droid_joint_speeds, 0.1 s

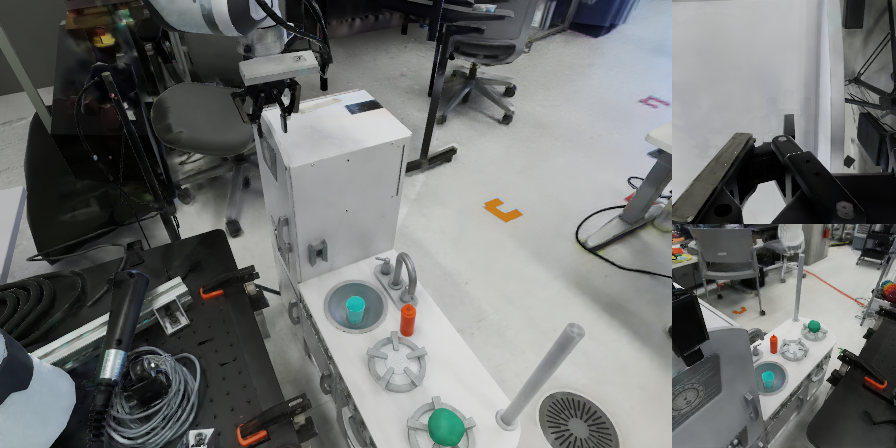R joints 22 26 20 -110 -14 132 -43, 475 403 416, 0 -3 -100, -100 -5 0, 50. Camera 320 -346 865, 27 67 -70, 93 -37 0

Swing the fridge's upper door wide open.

[0.02, -0.03, -0.01, -0.03, -0.02, 0.00, 0.03, 0.47]
